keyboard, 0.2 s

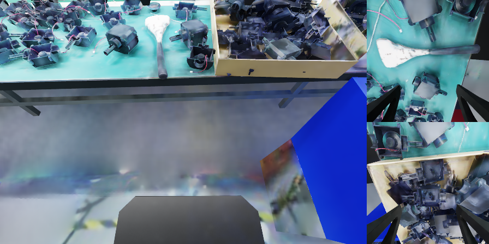R 150 171 455, -1 100 0, 13 0 99, 79. L -86 171 451, 1 100 0, 10 0 -100, 80. Base. Camera 316, 0 86 51, 100 0 0

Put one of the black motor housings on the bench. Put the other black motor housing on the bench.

R> x1 L> x1 B 10 2 0.0
